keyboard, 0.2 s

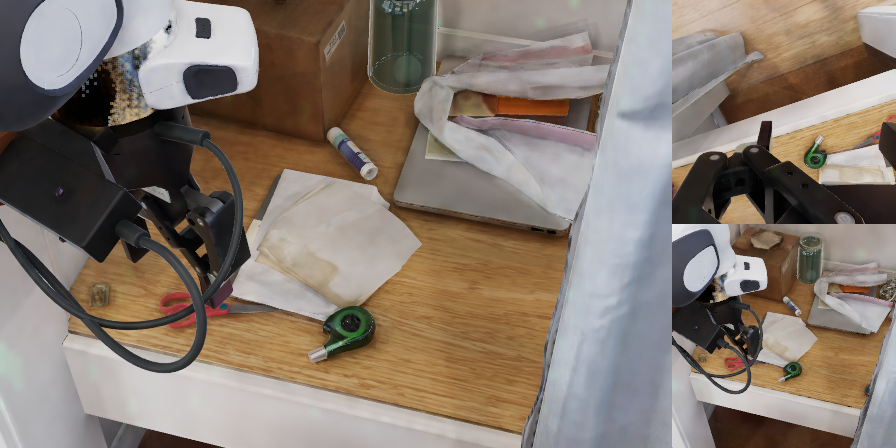R -120 535 480, 10 99 -2, -78 9 61, 78. Camera 860, -1 71 70, 100 1 0

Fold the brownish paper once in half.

> d17 f10 w19 e1 j1 x7
